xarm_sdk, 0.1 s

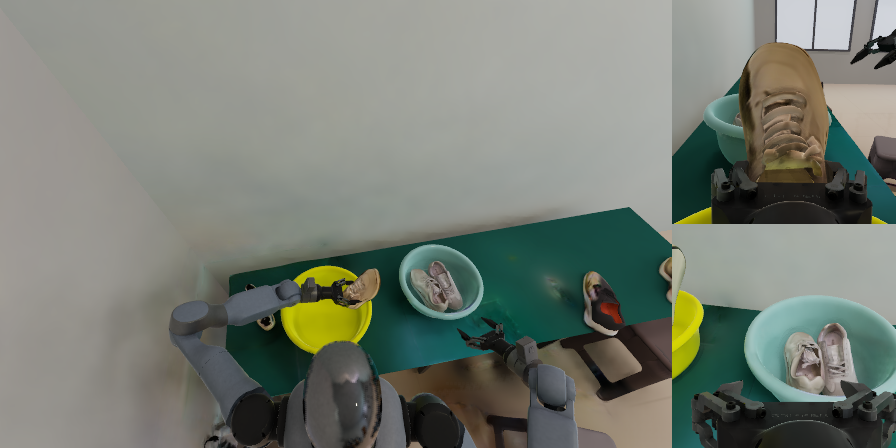R 300 -456 286, 75 31 -59, 38 -93 -1, 103. L 451 -72 222, 13 -95 -28, -99 -14 1, 75. Camera -41 -4 1304, 62 2 -78, 1 -100 -3
right.set_servo_cartesian([300.5, -455.6, 286.0, -179.0, -54.0, 21.4])
right.set_gripper_position(850)
left.set_servo_cartesian([450.5, -72.2, 222.3, 178.7, -73.6, -80.8])
left.set_gripper_position(617)

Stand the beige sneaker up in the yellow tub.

left.set_servo_cartesian([450.3, -68.5, 184.1, 177.0, -72.8, -80.1])
left.set_gripper_position(284)
